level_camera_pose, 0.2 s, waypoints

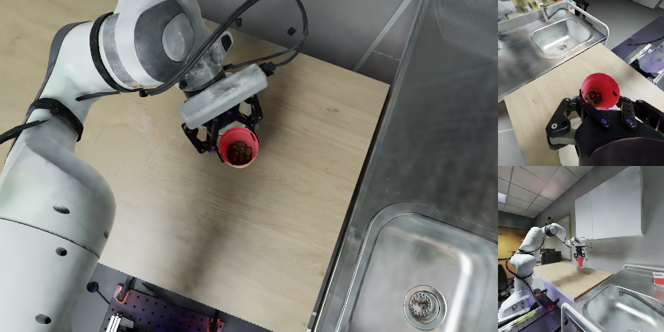R -19 686 126, 34 74 -58, -86 0 -51, 70. Camera 869, 0 99 13, 100 0 0
R495672281534574442414500449070

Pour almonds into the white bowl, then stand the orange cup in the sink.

R495672281534574442414500449030
